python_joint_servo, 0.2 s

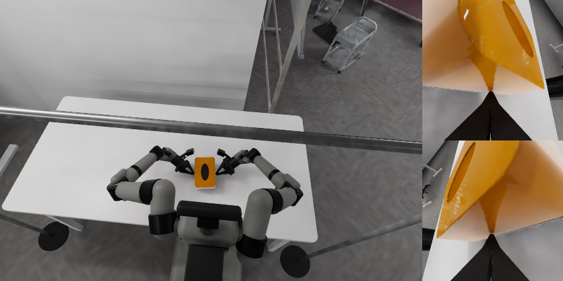R joints -35 36 -52 -87 29 32 -73, 367 -19 49, -43 74 -51, 78 3 -62, 0. L joints -26 54 -43 -94 31 26 -78, 356 121 50, -36 -79 -50, -78 -3 62, 0. Camera -191 -10 1275, 53 3 -85, 9 -100 2
right.servo_j([-0.605, 0.629, -0.915, -1.513, 0.503, 0.560, -1.282])
right.gripper.move(0.000)
left.servo_j([-0.451, 0.934, -0.744, -1.645, 0.534, 0.451, -1.365])
left.gripper.move(0.000)

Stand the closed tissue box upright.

right.servo_j([-0.568, 0.606, -0.905, -1.518, 0.475, 0.474, -1.250])
left.servo_j([-0.421, 0.912, -0.732, -1.645, 0.508, 0.377, -1.324])
